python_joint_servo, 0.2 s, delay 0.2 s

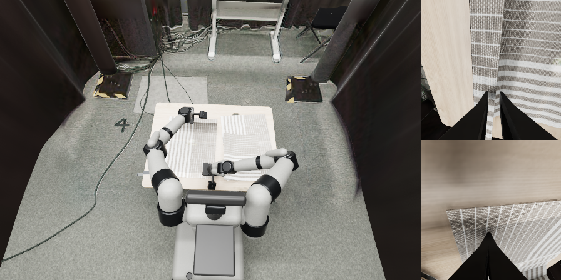R joints -63 30 -104 -107 -58 6 -40, 308 26 16, 26 25 -93, -7 97 24, 0. L joints -57 20 -57 -60 -18 27 -61, 603 155 91, 20 -1 -98, -98 -1 -20, 14. Camera -177 27 1299, 47 0 -88, 3 -100 2
right.servo_j([-1.093, 0.531, -1.824, -1.866, -1.015, 0.107, -0.704])
right.gripper.move(0.000)
left.servo_j([-0.987, 0.352, -1.002, -1.045, -0.306, 0.466, -1.058])
left.gripper.move(0.014)

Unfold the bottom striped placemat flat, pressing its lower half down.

right.servo_j([-1.086, 0.530, -1.826, -1.860, -1.010, 0.099, -0.702])
left.servo_j([-0.985, 0.352, -1.001, -1.033, -0.309, 0.473, -1.057])
left.gripper.move(0.036)
